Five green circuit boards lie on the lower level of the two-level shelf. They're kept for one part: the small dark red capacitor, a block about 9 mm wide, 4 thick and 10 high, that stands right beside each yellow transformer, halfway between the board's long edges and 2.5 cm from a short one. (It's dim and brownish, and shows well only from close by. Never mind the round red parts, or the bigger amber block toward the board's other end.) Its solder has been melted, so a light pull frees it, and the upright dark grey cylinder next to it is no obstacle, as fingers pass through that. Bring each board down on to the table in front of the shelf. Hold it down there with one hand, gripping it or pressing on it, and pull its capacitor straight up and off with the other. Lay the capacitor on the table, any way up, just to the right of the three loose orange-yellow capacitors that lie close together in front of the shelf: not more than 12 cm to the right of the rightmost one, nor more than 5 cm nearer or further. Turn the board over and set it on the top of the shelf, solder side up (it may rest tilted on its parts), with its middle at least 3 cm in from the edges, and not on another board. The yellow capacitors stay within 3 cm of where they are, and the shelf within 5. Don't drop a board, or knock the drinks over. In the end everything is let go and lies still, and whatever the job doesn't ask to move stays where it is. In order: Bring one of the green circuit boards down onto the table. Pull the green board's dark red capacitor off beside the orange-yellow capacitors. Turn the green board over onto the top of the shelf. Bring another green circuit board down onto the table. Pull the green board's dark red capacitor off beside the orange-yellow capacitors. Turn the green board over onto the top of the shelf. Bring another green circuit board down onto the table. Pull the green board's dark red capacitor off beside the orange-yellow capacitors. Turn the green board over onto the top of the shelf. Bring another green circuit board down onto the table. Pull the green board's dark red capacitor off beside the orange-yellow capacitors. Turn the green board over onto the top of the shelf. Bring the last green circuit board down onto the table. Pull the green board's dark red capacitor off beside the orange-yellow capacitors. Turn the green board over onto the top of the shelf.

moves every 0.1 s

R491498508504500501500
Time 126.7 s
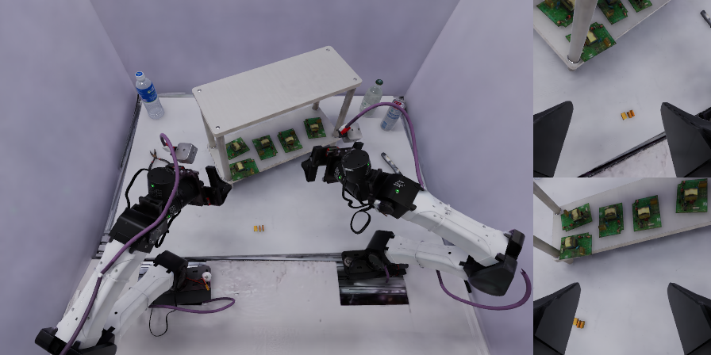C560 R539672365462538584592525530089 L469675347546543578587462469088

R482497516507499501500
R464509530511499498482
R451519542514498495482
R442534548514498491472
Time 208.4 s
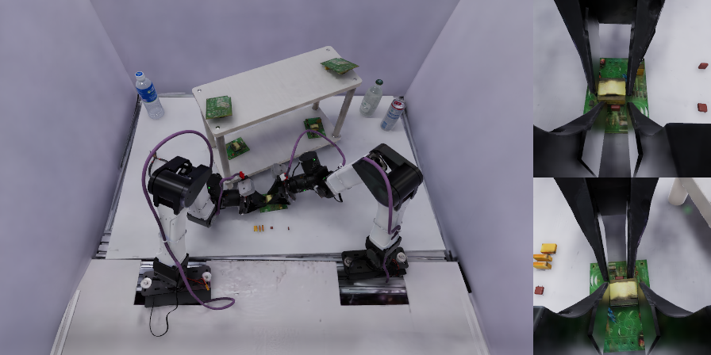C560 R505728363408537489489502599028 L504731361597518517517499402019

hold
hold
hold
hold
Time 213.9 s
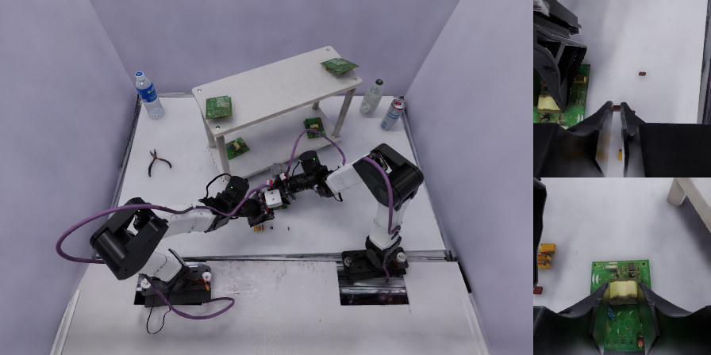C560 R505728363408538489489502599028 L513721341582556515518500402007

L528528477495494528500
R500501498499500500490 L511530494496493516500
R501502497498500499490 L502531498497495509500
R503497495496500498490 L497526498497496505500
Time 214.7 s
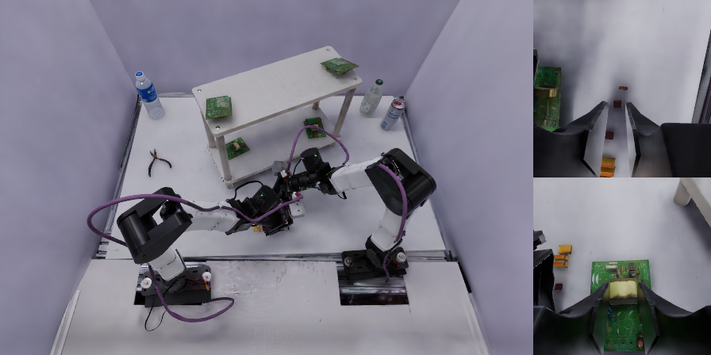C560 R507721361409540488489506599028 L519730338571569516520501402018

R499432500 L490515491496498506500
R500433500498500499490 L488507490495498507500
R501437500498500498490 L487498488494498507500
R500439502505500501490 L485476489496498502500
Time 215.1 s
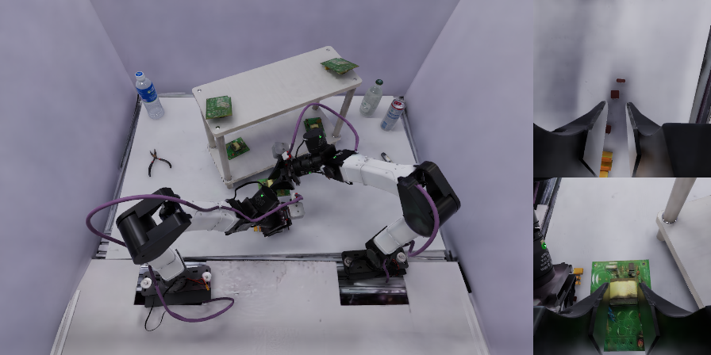C560 R505698363408538489489502599028 L517730336568572514521500402018

R497439505514499504490 L487451492498498494500
R497447502528498508490 L481429497502497483507
R496453500540497512490 L472422499503496476507
R497461495548496513490 L461425497502496472510
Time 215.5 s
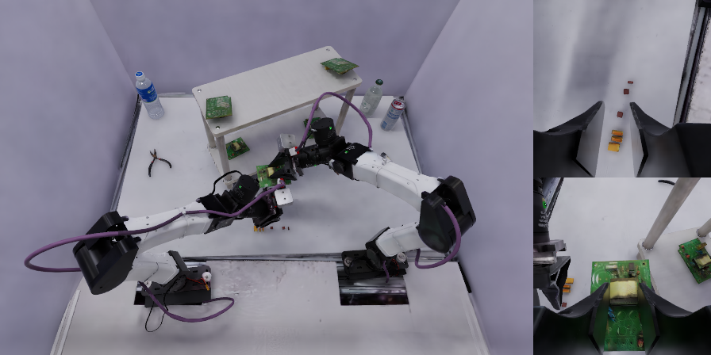C560 R505682362405532494487479597028 L512705339581553524525504403025

R497468490552496514490 L454436490500497473506
R497472490553496514490 L455441488499498473509
R497471491554497515490 L458440489499499472506
R497467492555497516490 L461442495500498473509
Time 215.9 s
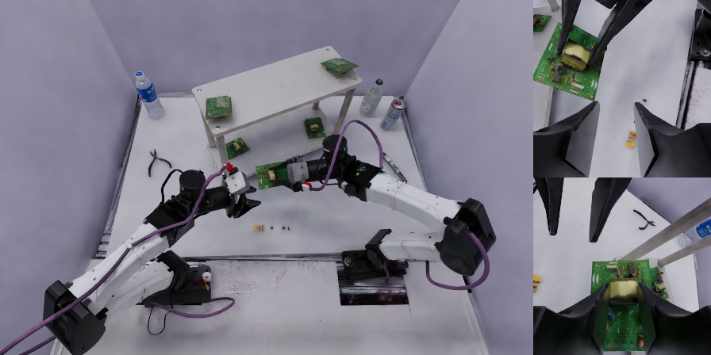C560 R506677355402522498484437576028 L496678341591520536536506407035

R497465491555497517490 L463445500500496475506
R497464490555497518490 L482458507499497482505
R498464488555498519490 L500469512498497488500
R499467487552498518490 L514483508496501494500
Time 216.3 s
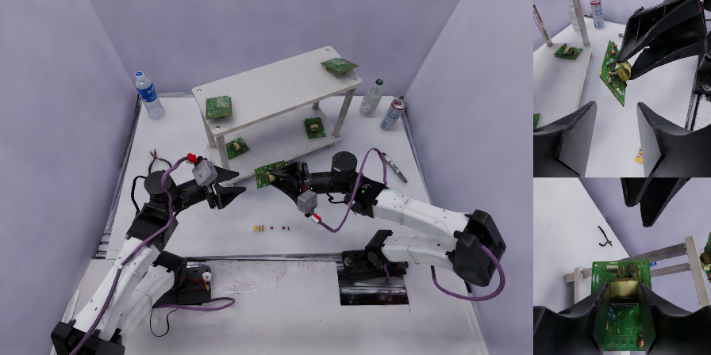C560 R506672349401511497489411544028 L487665344590502543543504410040

R500468487549498517490 L518487506496502497500
R500475492536500513490 L512489504497501498500
R500483495524501510490 L507492504
R499488499514502507490 L503495505498498498500
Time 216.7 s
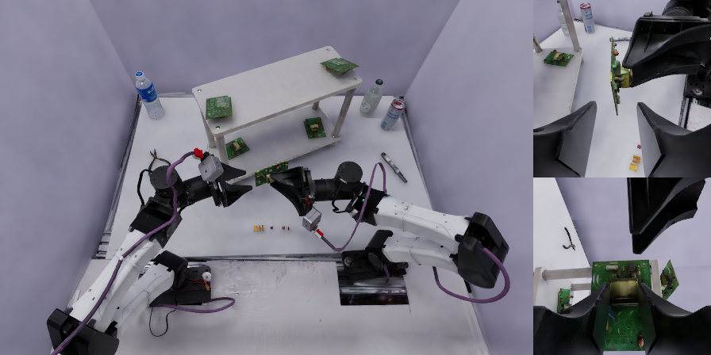C560 R506668344400501493498400509028 L492663344592501539539502408040

R499491502509502505490 L502496505498498499500
R499491503507503504490 L502496504498498499500
R499492503505503503490 L502497504
R499494503504503503490 L502498504
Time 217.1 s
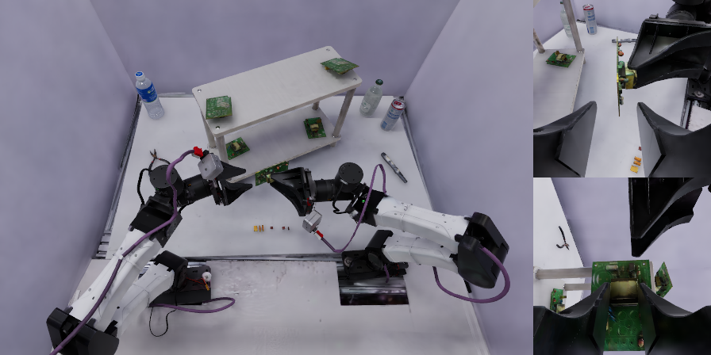C560 R506667344400500493500400505028 L492662345592501540540501408040

R499494503503503503490 L501499502
R499495504503503503490
R499497504502503502490
R499499504
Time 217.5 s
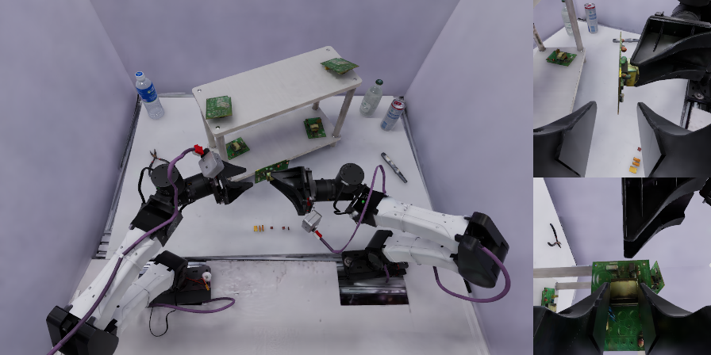C560 R506665344400497495503400502028 L492662345591501541541500409040

R499502502
R499503502
R499503501
R500503500
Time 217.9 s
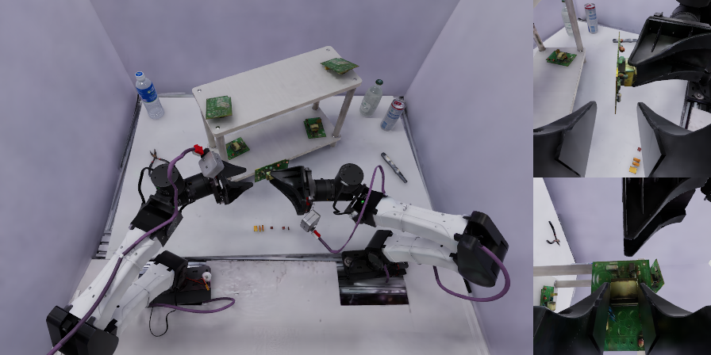C560 R506665345400497496503400502028 L492662345591501541541500409040

hold
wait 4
L503499504501499499500
L505497508502497499500
L514496513502497499500
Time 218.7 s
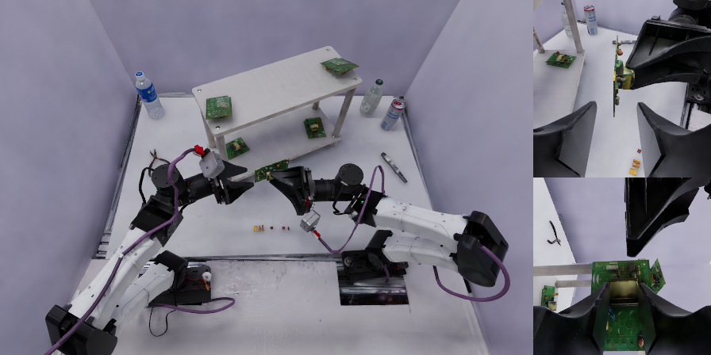C560 R506665345400497496503400502028 L493661345591500541541500409040

L521496518501497499500
L523497518501498499496
L520497516501498499500
L511497510501498499500
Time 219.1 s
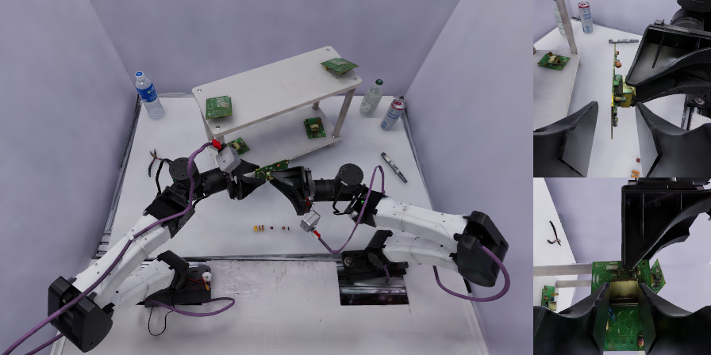C560 R506665345400497496503400502028 L501664349592504539539499408037

L505496507
L501492503502499498464
L501494503502499498464
L500495503501499499476
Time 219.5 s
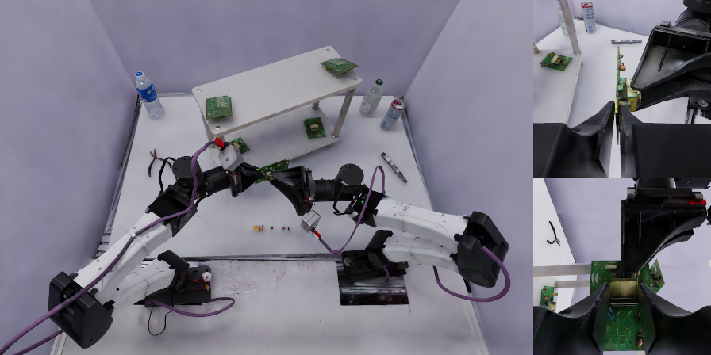C560 R506665345400497496503400502028 L501663350591504541541499409004

L501495501
R499501501499499499519 L501495501
R499501500499499499519 L501495501
R500503500499500499517 L501496501
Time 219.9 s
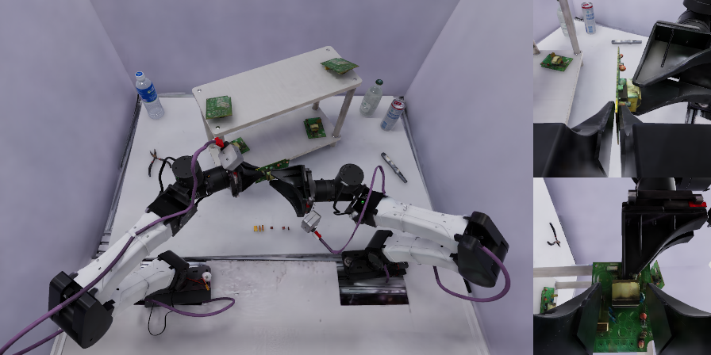C560 R506665344400497495503400502045 L502663350591503541541499409004

R501505499498500498500 L500497500
R509507495497501497500 L498499504501499501497
R517509491496502496500 L495501509500498502497
R527507491492506500500 L489503519503490511497
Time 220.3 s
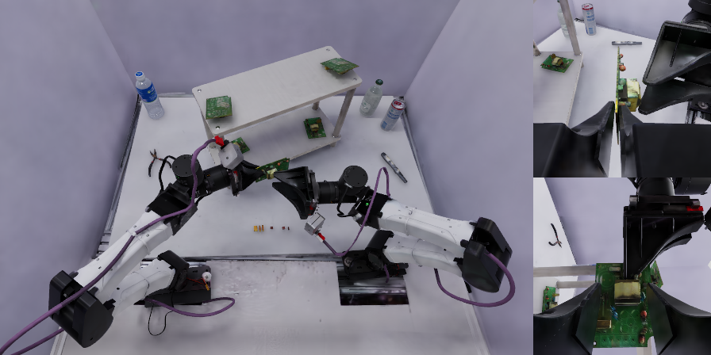C560 R509664342400497495503400501046 L502662351591503541541499409004

R533506495488511503500 L483506528505482520497
R536510514475522509500 L480500530513472534497
R538511532464531515500 L480496528520466546497
R538518546455538520500 L486489520523464553497
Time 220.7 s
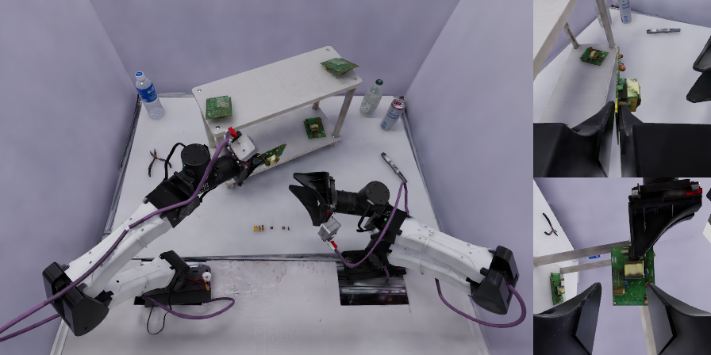C560 R520664342402487513515402515046 L502655356579516559556522420004

R539521552451541523500 L484486519525462555497
R540521551451542526500 L483484520526460556497
R543517550452543528500 L482481518527460556497
R543521546453542529500 L484476516527461555497
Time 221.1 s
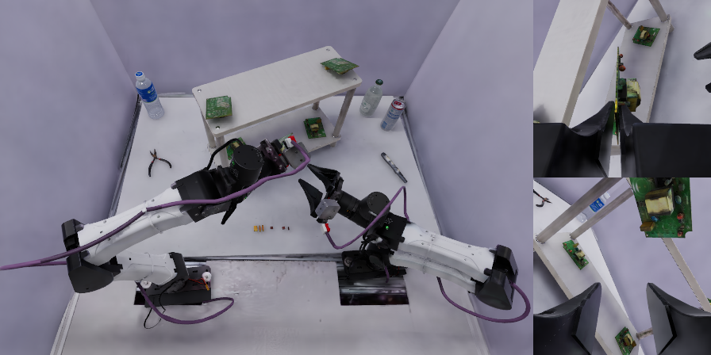C560 R529670354416483552543421544046 L509647358550528582554564445004

R542527543453542529500 L487470513528462553497
R540539541453540528500 L490467513527464550497
R536549538453539527500 L494465513526466548497
R535551537454539527500 L488470523523471542497
